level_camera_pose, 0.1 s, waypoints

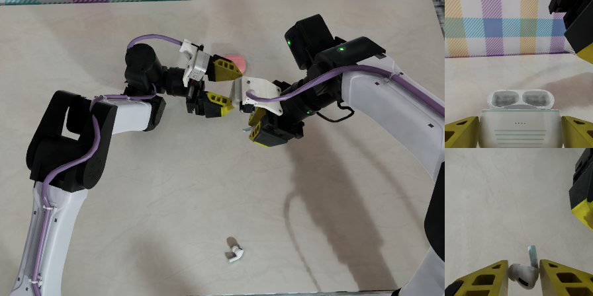R 51 669 343, -61 79 -5, 0 6 100, 23. L 15 705 451, 98 -3 -17, -17 -2 -98, 59. Camera 795, -1 91 42, 100 1 0
R513667336439579495500506600023 L504676363598497483483498402059

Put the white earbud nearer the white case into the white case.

R520661345448585500509505599020 L504676363598497482482497402047
